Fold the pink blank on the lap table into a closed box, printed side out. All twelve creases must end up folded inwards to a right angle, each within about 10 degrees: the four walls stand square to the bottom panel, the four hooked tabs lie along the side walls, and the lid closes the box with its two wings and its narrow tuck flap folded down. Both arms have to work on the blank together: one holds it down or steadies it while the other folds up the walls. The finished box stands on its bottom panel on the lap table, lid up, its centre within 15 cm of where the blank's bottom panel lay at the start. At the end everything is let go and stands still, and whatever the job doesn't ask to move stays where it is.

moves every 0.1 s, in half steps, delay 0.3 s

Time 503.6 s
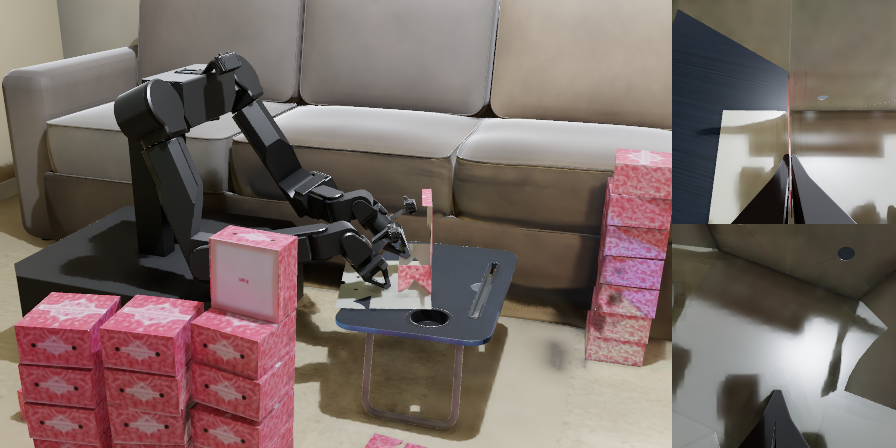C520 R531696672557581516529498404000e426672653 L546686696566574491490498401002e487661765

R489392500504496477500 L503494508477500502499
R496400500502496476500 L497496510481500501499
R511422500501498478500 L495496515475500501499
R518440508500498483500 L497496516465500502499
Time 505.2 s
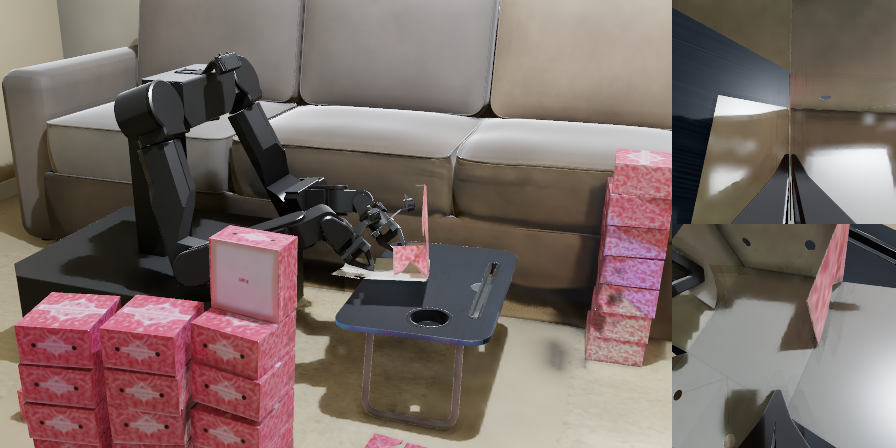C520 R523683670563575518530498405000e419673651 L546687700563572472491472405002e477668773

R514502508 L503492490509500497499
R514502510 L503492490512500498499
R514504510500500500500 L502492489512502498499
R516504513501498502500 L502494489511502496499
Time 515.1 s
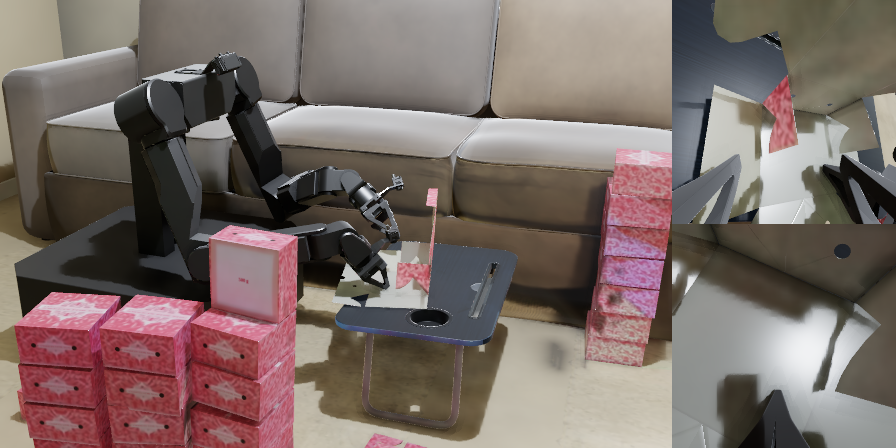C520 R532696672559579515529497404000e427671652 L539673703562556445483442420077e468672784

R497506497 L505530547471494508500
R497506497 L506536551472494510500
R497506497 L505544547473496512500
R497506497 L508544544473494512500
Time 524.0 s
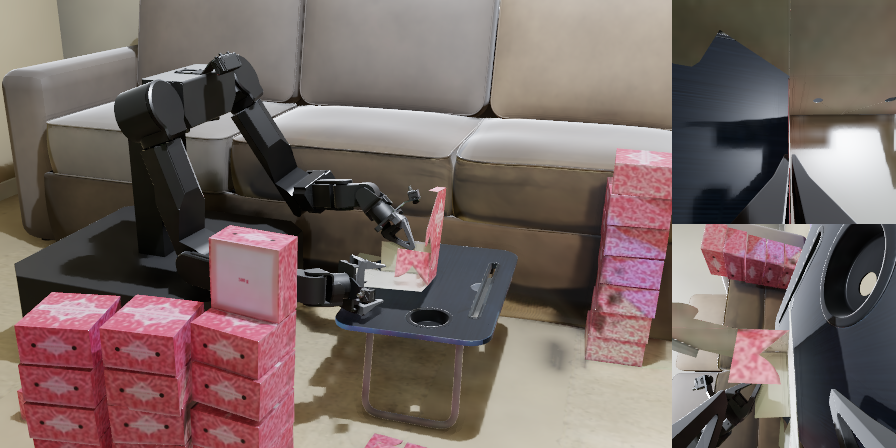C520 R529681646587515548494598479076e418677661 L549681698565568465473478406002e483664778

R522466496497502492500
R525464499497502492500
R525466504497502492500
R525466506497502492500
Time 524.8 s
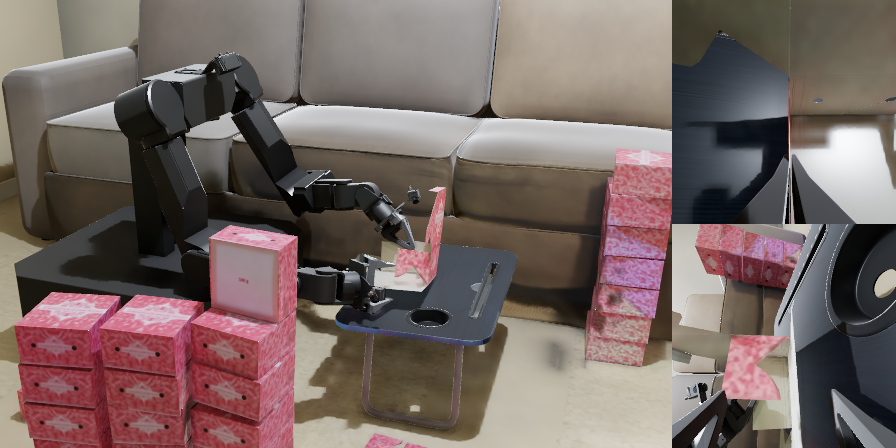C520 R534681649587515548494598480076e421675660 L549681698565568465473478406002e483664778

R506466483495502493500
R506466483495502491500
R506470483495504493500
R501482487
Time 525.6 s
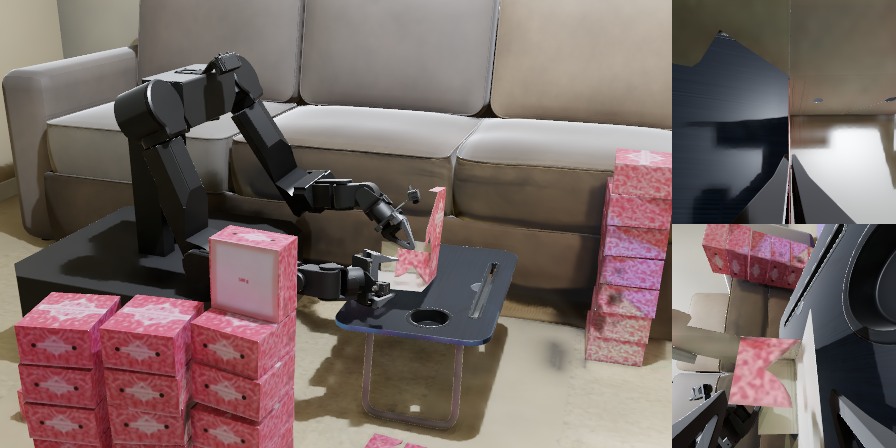C520 R535678650587514548496598479076e422675659 L549681698565568465473478406002e483664778

hold
hold
R503482509484500504500
R505468519469500509500
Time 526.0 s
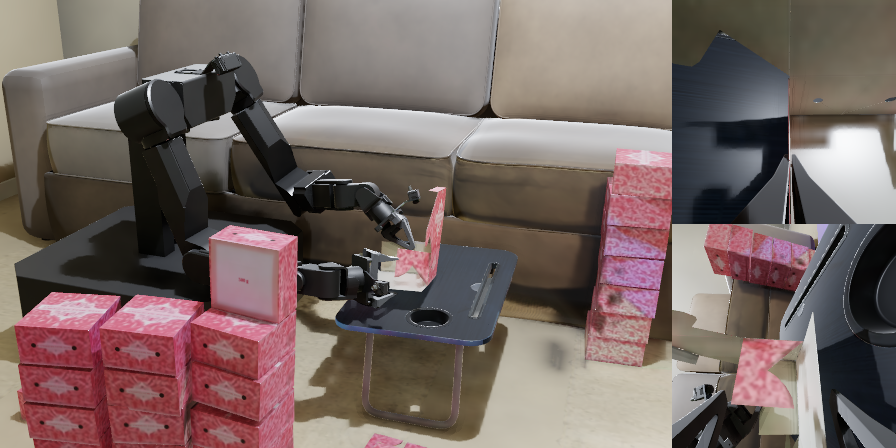C520 R535678649587513548497598479076e422675659 L549681698565568465473478406002e483664778

R505458532463498505500 L499500498503500501499
R505470532463498505500 L499500498504500500499
R503488531465498509500 L500496494508500497499
R504496528465498509500 L501496491511500496499
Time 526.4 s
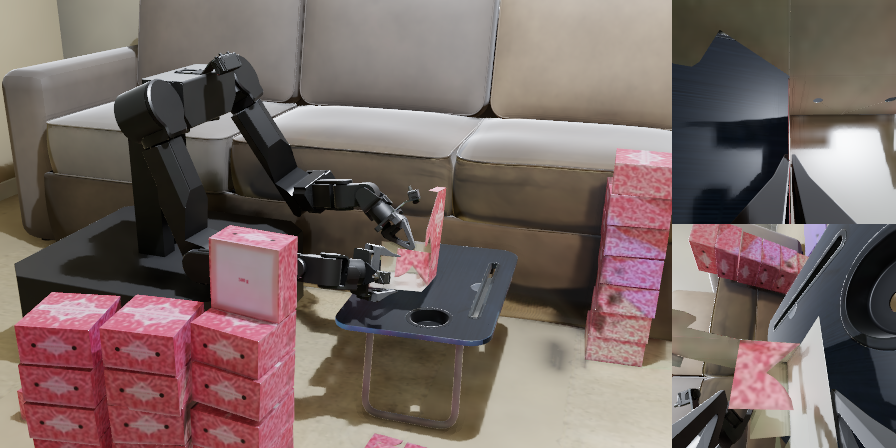C520 R536674650587527542490592462077e423674658 L549681698564568465473478406002e483664778

R505498530465498509500 L498498488511502496499
R505500532465498509500e508492482 L501494487509502497499
R506498534465496509500e511490483 L502496489511500496499
R507500531461496510500 L504496488511500496499
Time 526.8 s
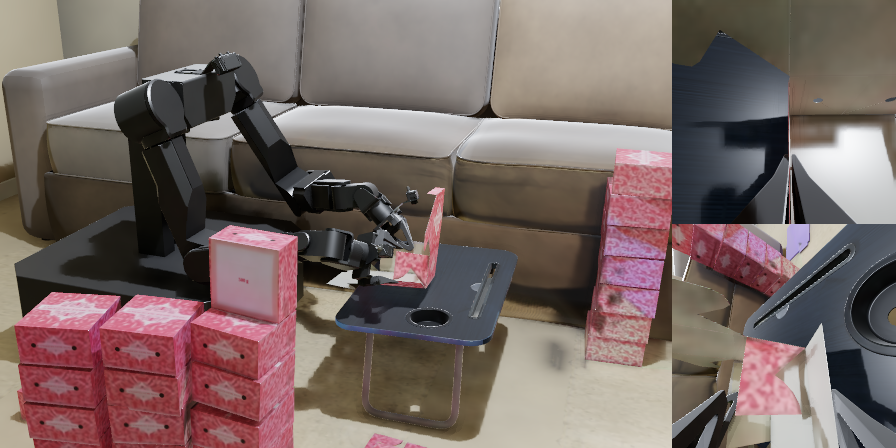C520 R537674654584544532483578439077e424674657 L548681698566569468472483405002e484663777

R509502535465498509500 L501498487512500498499
R508504540467496508500 L502498489512500498499
R509508541467496510500 L500498483510500498499
R510512543468496512500 L501498485512500498499
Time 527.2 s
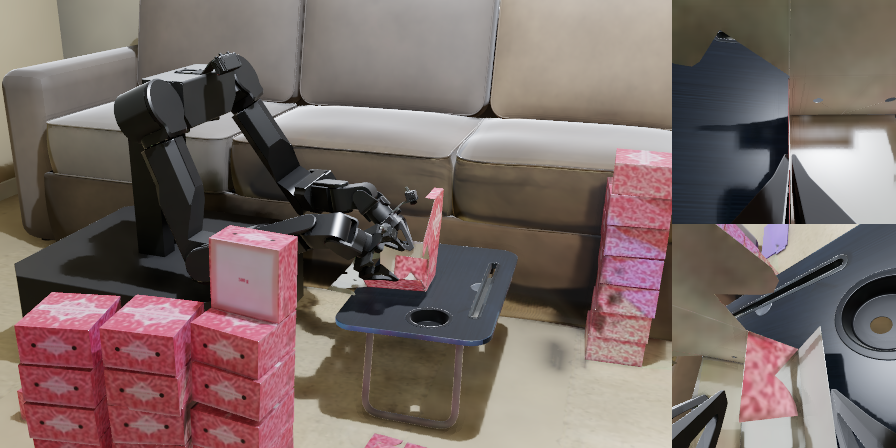C520 R538675657581557517477556421077e426672655 L549681698567569474473491404002e486662776

R510514545469496509500 L500500483512502498499
R509522541472496510500 L498500484511500496499
R508522540476496511492 L500500487508500497499
R508522533476496511492 L500500487
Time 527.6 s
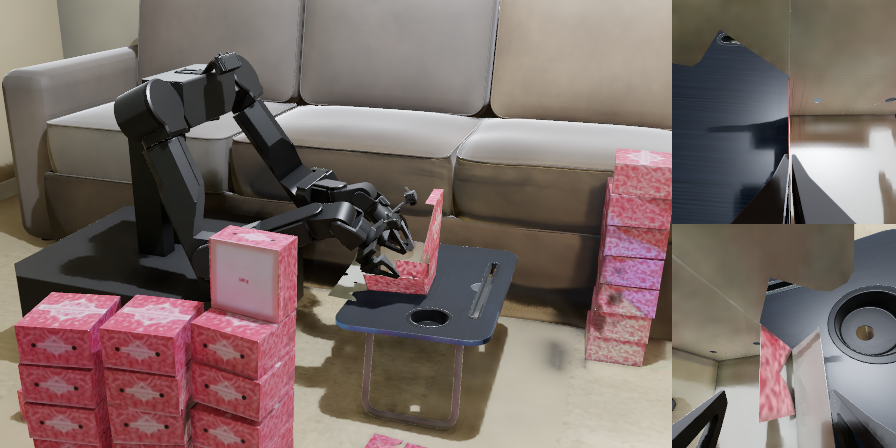C520 R539676660577564502473535410077e429670654 L549681697568570478472496404002e487661774

R503522526479498512485 L502500493
R501522519481498511485 L502500493
R500518513488498509485e512490493 L502500493
R500516506494498507485e507492489 L502500493
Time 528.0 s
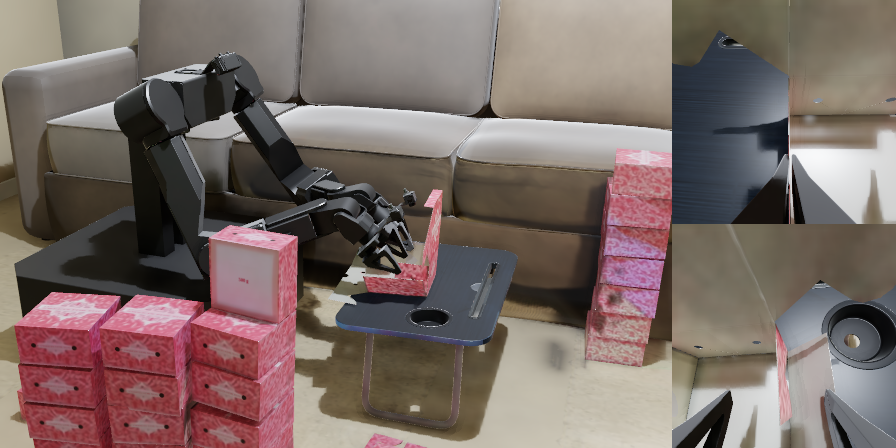C520 R540677662573567486471511405063e433669653 L549681697570569480473500404002e488660773

R499514496493498505485 L500502494
R492518484494500507485
R492518484494500507485
R495516491496500506485
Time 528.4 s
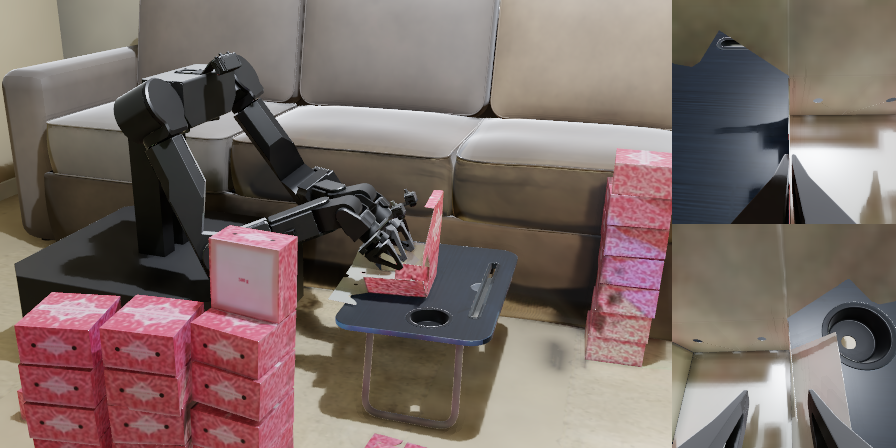C520 R540677664572567483472505404040e435667653 L549681696569569481473501404002e489659772

R497514499498498505485
R500512504499498503489
R499512503499500503495
R496514501
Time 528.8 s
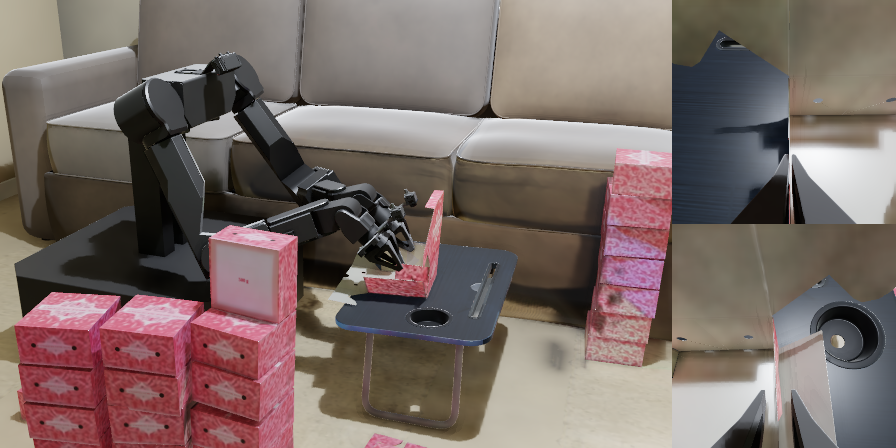C520 R539678661571568481472502404012e434667651 L549681695569569481473501404002e489659772

R497514503
R498512501
R498510501
R498506501
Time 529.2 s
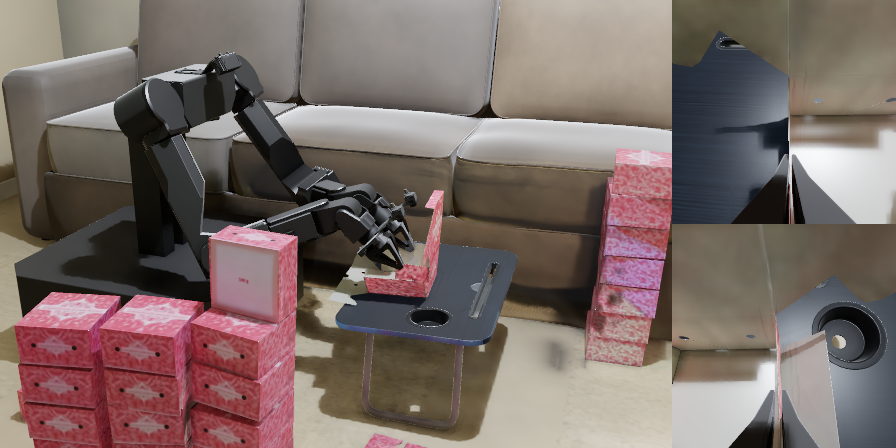C520 R539678661571568481472502404005e434667651 L549681695569569481473501404002e489659772

R498504501
hold
hold
hold
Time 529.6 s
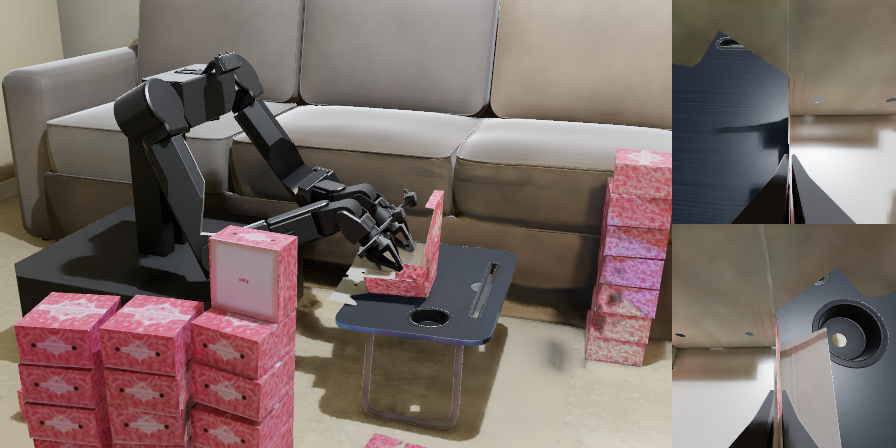C520 R539679661570568481472502404005e434667651 L549681695569569481473501404002e489659772

R482488504501500502531
R469470507501500502531
R472464504514498493540
R475472501531498486540
R472486487537500491533
R473486480535502491515
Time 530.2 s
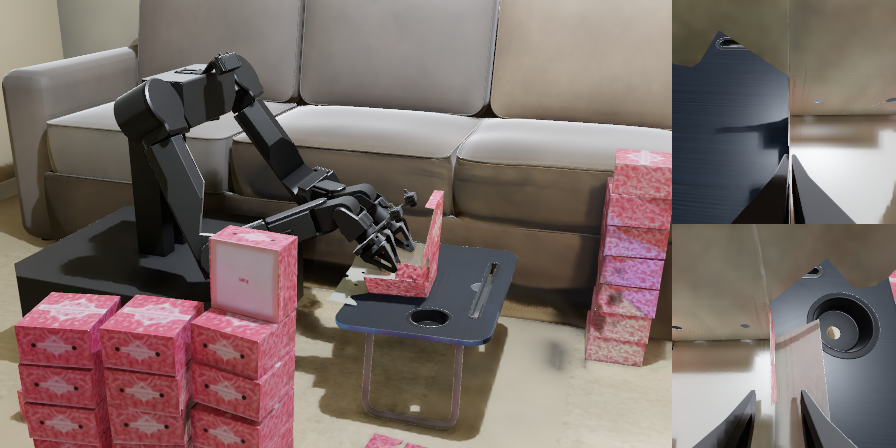C520 R536677661568570481472502404039e433667650 L549681695569569481473501404002e489659772

R479482478534502488500
R479484484536500489500
R484496478533502490500
R494502477532502488500
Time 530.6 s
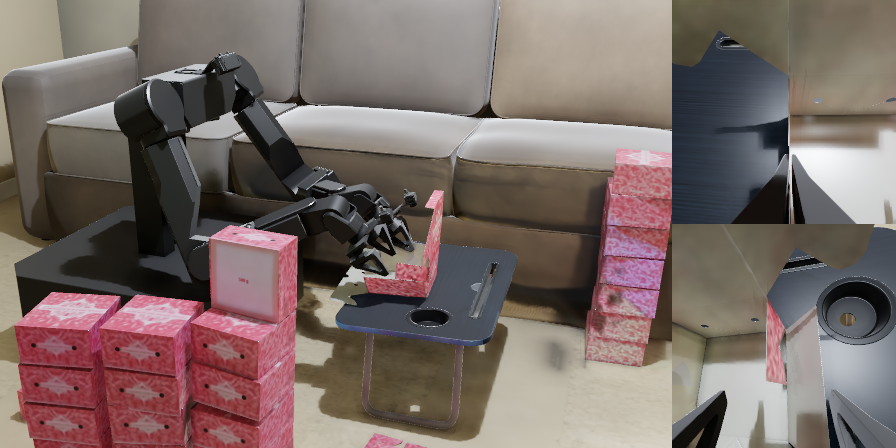C520 R532675660572569500474528408077e427670649 L549681695569569481473501404002e489659772

R499510479533502490500
R500518477531502493500
R511530490519502499500
R522536501505504502500
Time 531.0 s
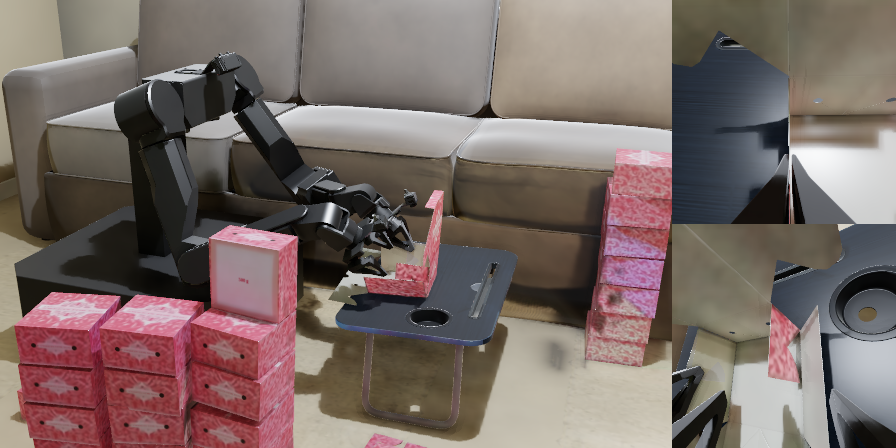C520 R532673658579558519480554418077e421672649 L549681695569569481473501404002e489659772

R531528516
R538518529
R533494539500498500500
R523480540496498500500
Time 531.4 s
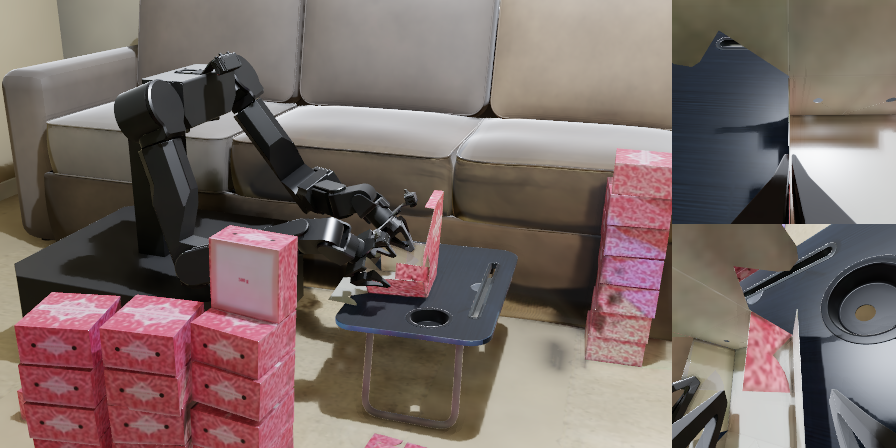C520 R533679655579557522478560423077e421672650 L549681695569569481473501404002e489659772

R517476541485498501500
R517478541476498505500
R520472548474496503500
R520470548473496501500
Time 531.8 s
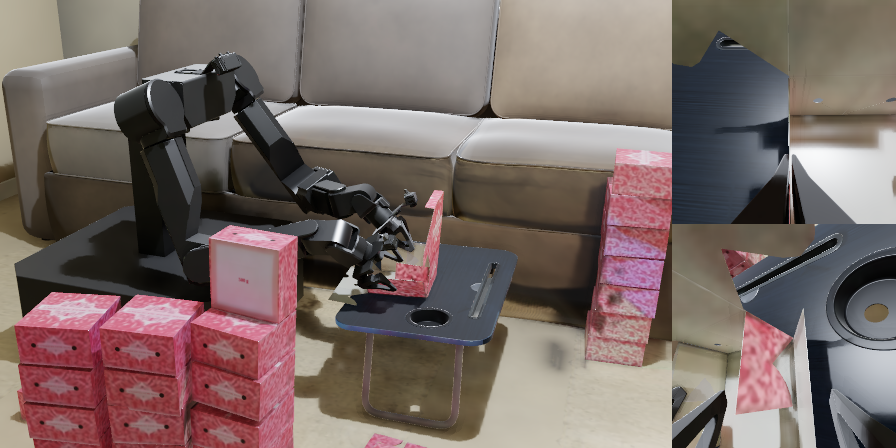C520 R537683658577562515474552419077e425671652 L549681695569569481473501404002e489659772

R519474546475496501500
R516480543474496503500
R515484535475496503492
R514488531478496504492
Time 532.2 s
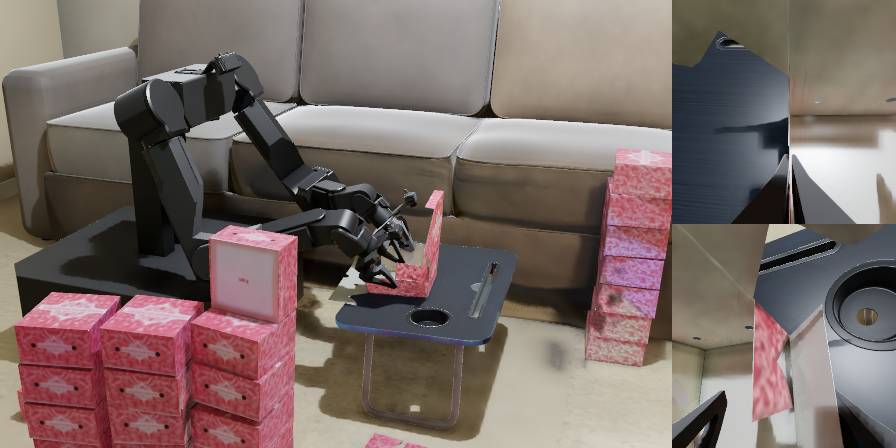C520 R538683661573569502471533410077e430670652 L549681695569569481473501404002e489659772

R509494518479498506485
R509498514481496505485
R507494506488498502485
R504494499494500502485
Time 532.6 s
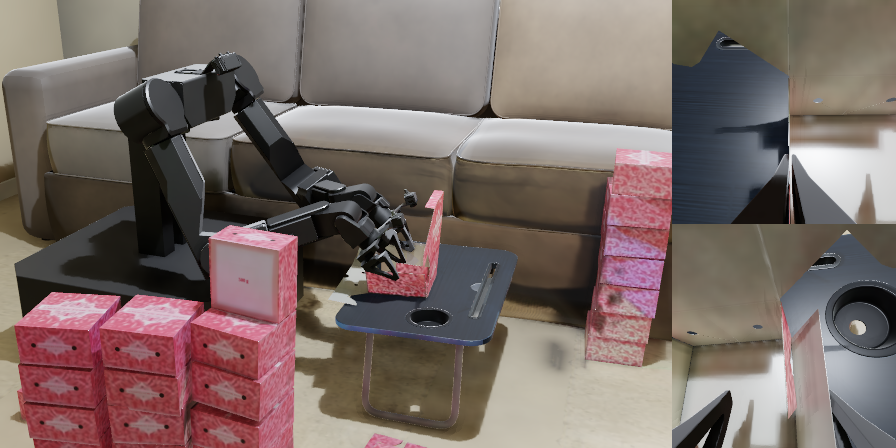C520 R539682664569571486470510405064e434668653 L549681695569569481473501404002e489659772

R504492492496500500485
R503490490496500500485
R500492483494500500485
R501492487496500500485
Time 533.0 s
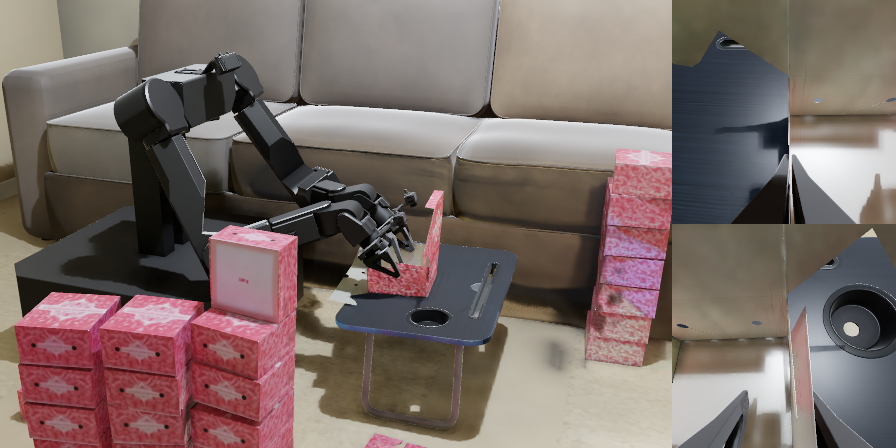C520 R539682664567572483471504404041e435667652 L549681695569569481473501404002e489659772

R504490492497500499485
R506488498499500498488
R506488498499500498495
R506488498
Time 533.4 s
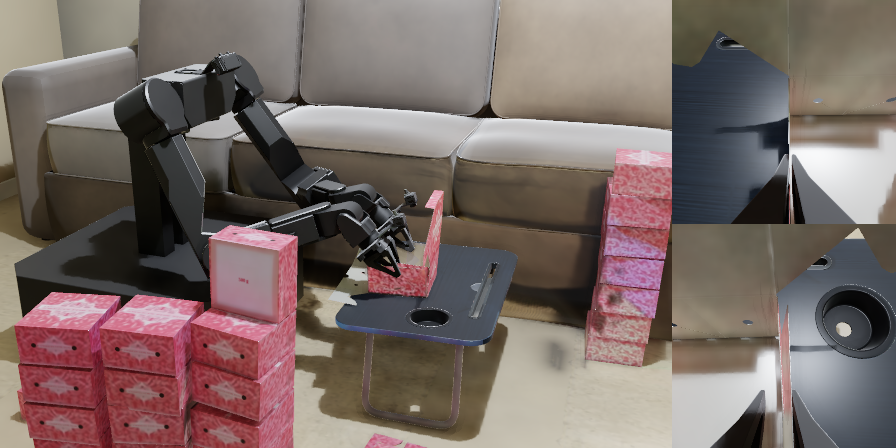C520 R538683662567572480471501404013e435667651 L549681695569569481473501404002e489659772

R506490498
R504492499
R502496499
hold
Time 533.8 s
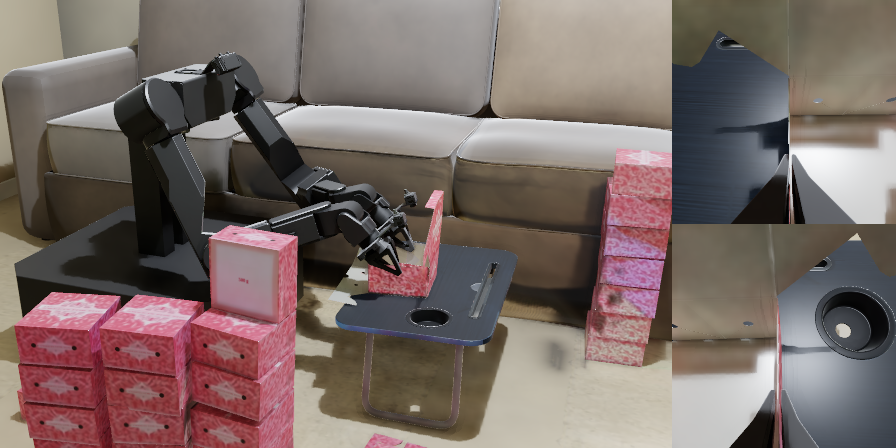C520 R539682662567572480471501404004e435667651 L549681695569569481473501404002e489659772

hold
R500498500500500500511
R500498500500500500511
R500498500499500498506
hold
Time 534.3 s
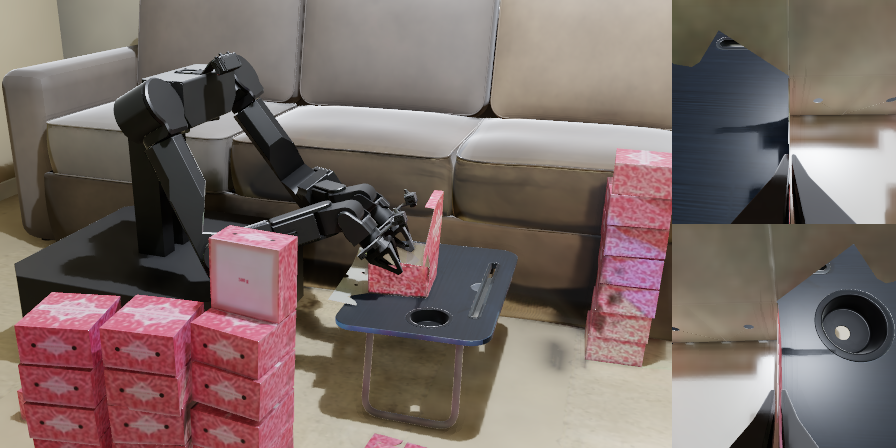C520 R539682662567571480471501404009e436666651 L549681695569569481473501404002e489659772

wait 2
R482484504
R467468510
R459450517
R455452523
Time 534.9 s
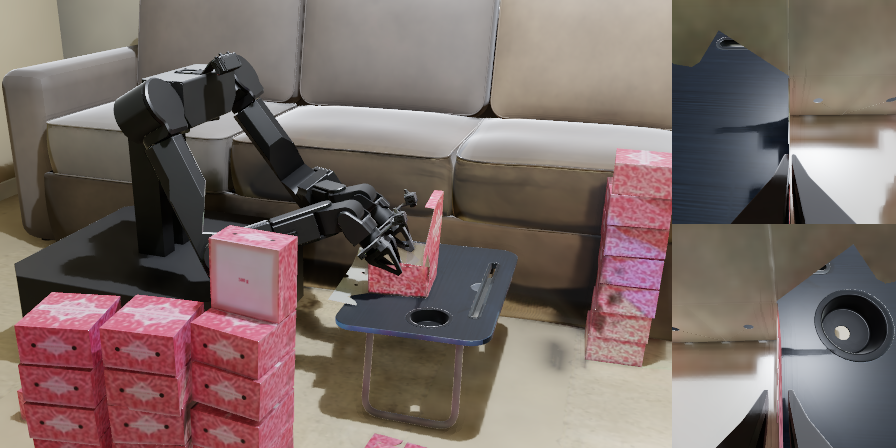C520 R538681662566572480470500404014e435666651 L549681695569569481473501404002e489659772

R446474520500484489494 L517498494
R438490512499470481494 L533498486500498500499
R423506499498468482492 L545498483499494503499
R425504498497470480494 L548500485499492503499
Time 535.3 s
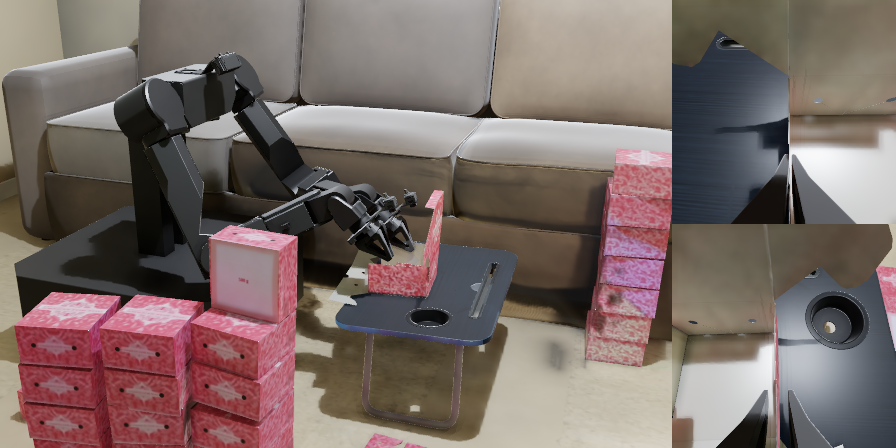C520 R532672664568570480472500404013e432667648 L549681695570569481473501404002e489659771

R434496507499468479500 L546498487499494503499
R434500507497470480500 L543498489499494503499
R447526513498480484500 L535494496502494510499
R457554528504486488500 L526492497502496518499
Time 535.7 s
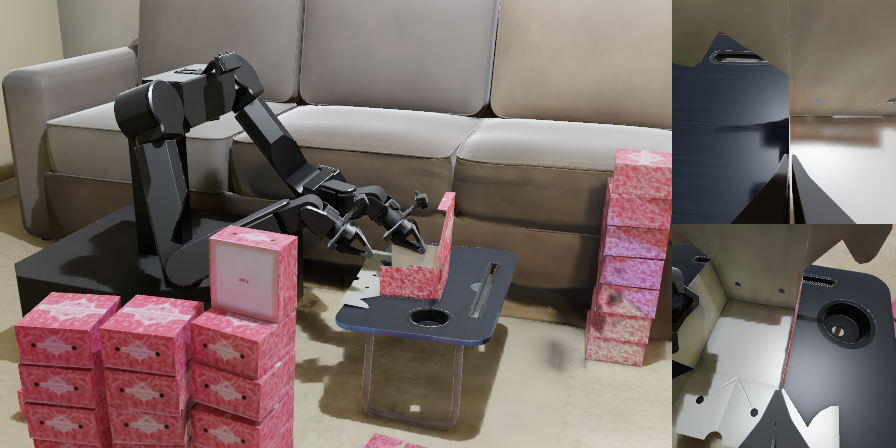C520 R519671665582557499499499400000e413668637 L557680690570569482474501403002e492655765

R471552532507490495500 L520492501501498515499
R473562531504490499500 L516492503503498514499
R479570529501490491500 L515486501502498518499
R474574522502494499500 L513492501502498516499
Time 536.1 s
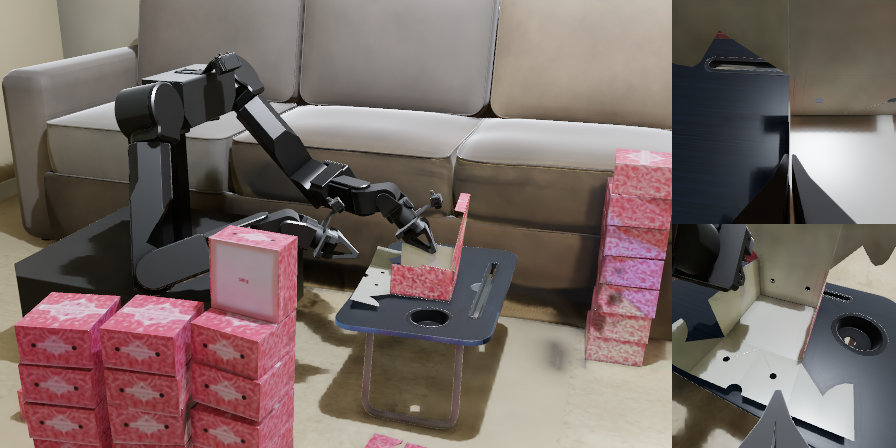C520 R512675669588546509511497401000e400668633 L562679689564575485475501403002e496650761

R483572513501498508500 L509496501500498506499
R500552506 L504494500
R511548507
R516546509
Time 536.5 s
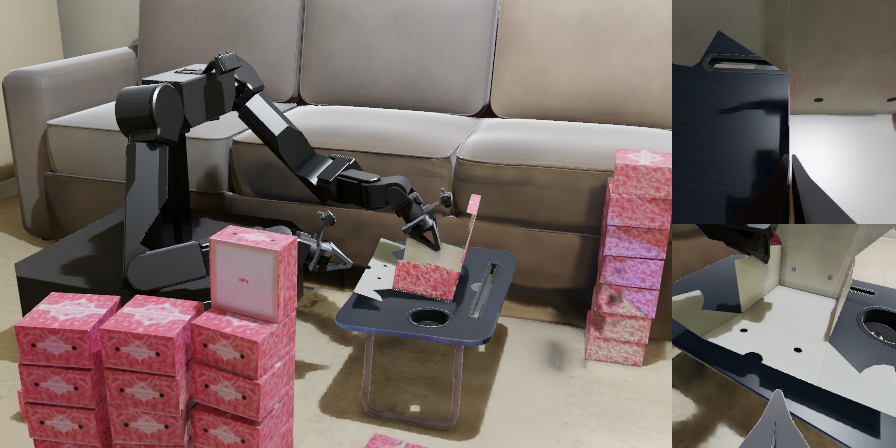C520 R510683673590540514517497401000e396669635 L564678689558581487475502403002e499646759

R528532511
R543514512
R552500509e543510525
R550500509e543510525
